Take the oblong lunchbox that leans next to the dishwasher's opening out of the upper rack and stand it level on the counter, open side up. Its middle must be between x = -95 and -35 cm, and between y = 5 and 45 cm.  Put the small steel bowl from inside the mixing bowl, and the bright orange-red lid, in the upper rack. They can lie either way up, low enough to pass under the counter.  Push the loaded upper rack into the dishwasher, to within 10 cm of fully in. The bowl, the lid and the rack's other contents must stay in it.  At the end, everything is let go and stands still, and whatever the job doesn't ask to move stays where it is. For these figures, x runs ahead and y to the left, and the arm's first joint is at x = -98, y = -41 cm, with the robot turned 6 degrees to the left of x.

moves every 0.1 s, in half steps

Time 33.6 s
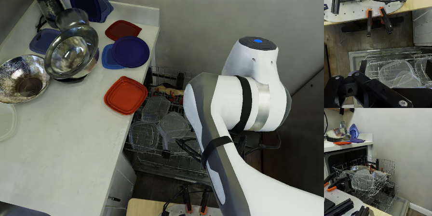C563 R540655298494596473404502530087e540570199

R497516527502502505500
R495532551506504508500
R493546576508506513500
R494542568506506515500
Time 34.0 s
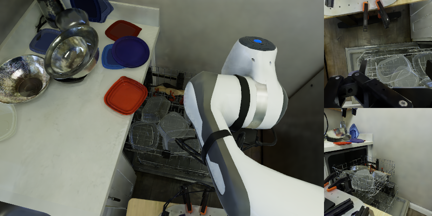C563 R540659304492597477405499531087e541569202

R494546572505506516500
R492546580507504517500
R490546590510504520500
R493534576507504517500
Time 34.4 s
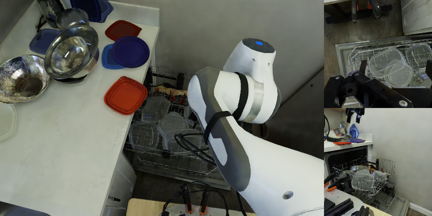C563 R539666313485597481406492534087e542567211

R494536578507504517500
R494538587509504518500
R490542596511504518500
R494534580507504515500
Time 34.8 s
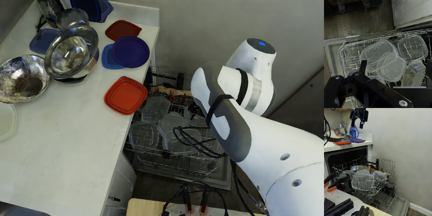C563 R538672324478596486408484536087e543566220

R493538582507504517500
R494540587509504518500
R492544597511504518500
R494536580507502515500
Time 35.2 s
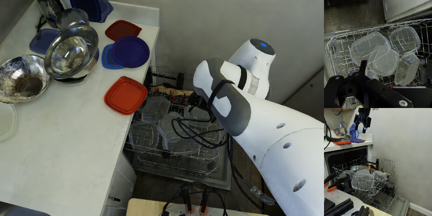C563 R537678334471595491411476538087e545566230

R493542582507502515500
R491544588509502516500
R490550596511504518500
R493542582507504515500
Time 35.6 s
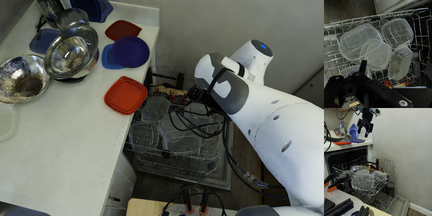C563 R536683342465594494413470538087e546567239

R493546582508504513500
R494550587510504514500
R489556594511504517500
R492546578508502513500
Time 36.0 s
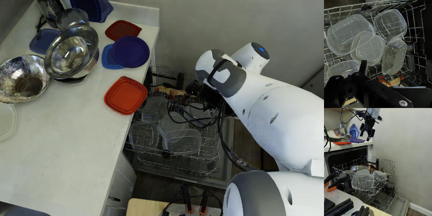C563 R534691353458591499416462540087e547570251

R492554578508502513500
R491558582511502512500
R488564589512504515500
R491554575509504511500
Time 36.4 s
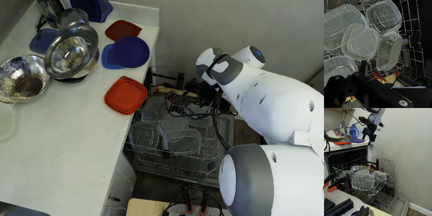C563 R533698360454589503419457540087e548574260

R487560574509502511500
R487564576509502511500
R484572579511504512500
R487560568509504510500
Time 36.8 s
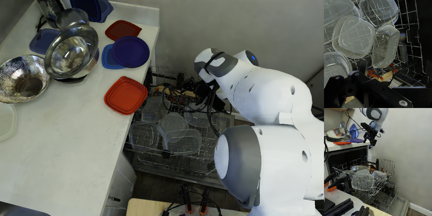C563 R531708369449586506422451540087e549580271

R489568564509504510500
R487572563509502510500
R484578566509502511500
R489566557508502509500
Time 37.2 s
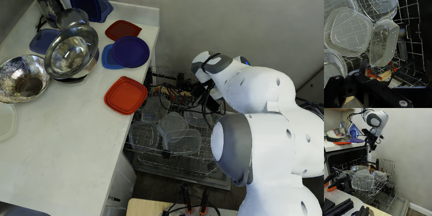C563 R528718375447584509424448540087e550587279

R487572557508504509500
R487576557509504510500
R482580557509504510500
R486568552508502507500
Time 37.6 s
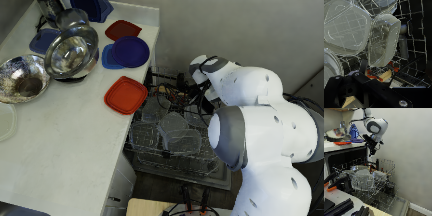C563 R526729379444582511427445540087e551594286

R488564549508502507500
R490554547508504507500
R491546545508504507500
R495540540508504507500
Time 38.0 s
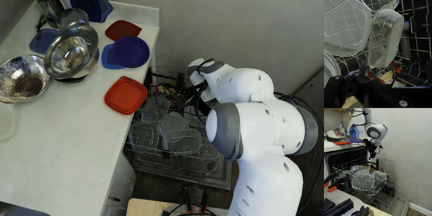C563 R524737383443581512428443540087e552601291

R496534537507502504500
R497528535507502504500
R497524533507502504500
R496520530507502504500
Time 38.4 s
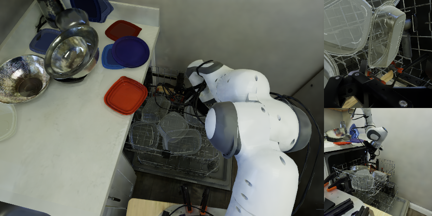C563 R523741385442580512429442539087e553605294

R498520529507504504500
R499520527507504504500
R500516525507502504500
R500510523505502504500
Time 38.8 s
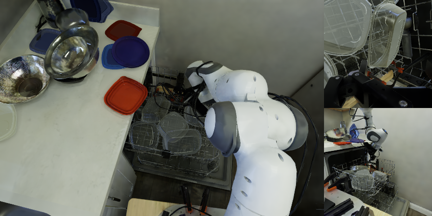C563 R522743386441580513429441539087e553607295

R501506522506502502500
R502502520506502502500
R502502518506502502500
R502502518506502502500
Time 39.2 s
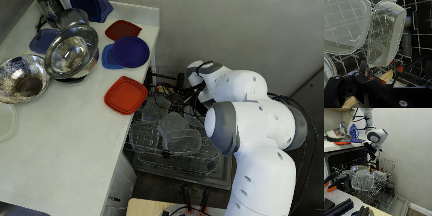C563 R522743387441579514429441539087e553608295

R502502513
R501502509
R501502504
hold
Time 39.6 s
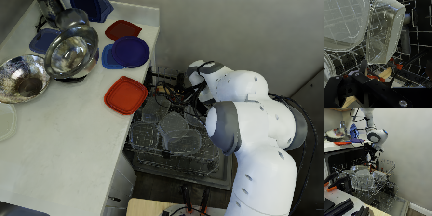C563 R523744389440579516430440538087e554609296

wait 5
R498526512501500504500
R495552526502500507500
R494562530501500509500
R493580538502500511500
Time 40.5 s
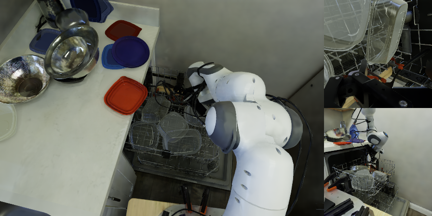C563 R522749391439578517431438538088e555615298

R493586546502500513500
R491574544502500513500
R489576549504500514500
R487578550503500516500
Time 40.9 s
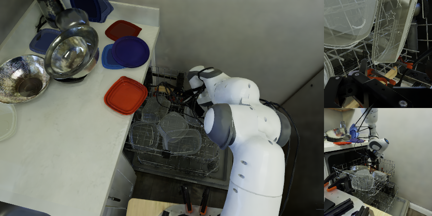C563 R522759395437575518434435538088e557626302

R486566546503500516500
R478572545504498514500
R471574543502498513500
R471560536502498511500
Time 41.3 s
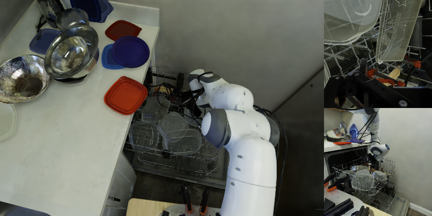C563 R519771401432571520439431538088e557641305

R462554529502496507500
R458548524
R455540520
R459532515
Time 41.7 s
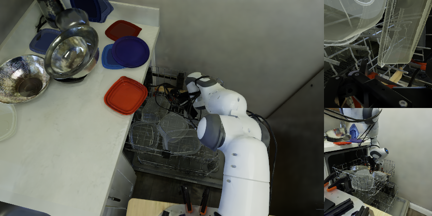C563 R515777404431569521440429537088e556650305

R464528513
R470524509
R475522506
R477520505494498500500
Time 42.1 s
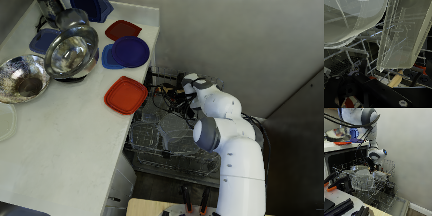C563 R512780405431569522440428535088e553655305

R480516504494498500500
R478516503494498500500
R477516500494498500500
R478514501494498500500
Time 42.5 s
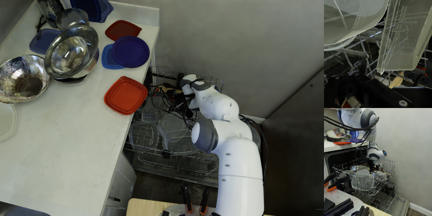C563 R510782406430568522441428535088e552658305

R482510498492496499500
R485508499492496499500
R488506498492496497500
R489504494492496497500
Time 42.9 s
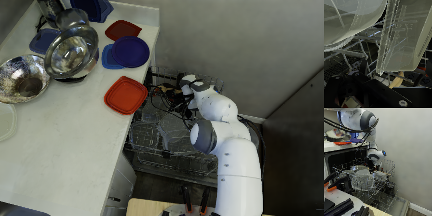C563 R509783407430568522441428536088e552660305

R490504492492496497500
R492504493494496498500
R496504494
R499504496
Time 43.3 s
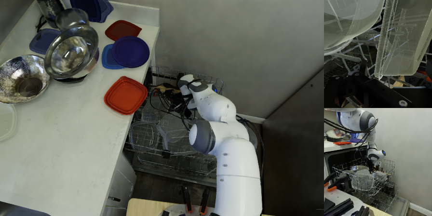C563 R508783406430569520440429536088e551660305

hold
hold
hold
hold
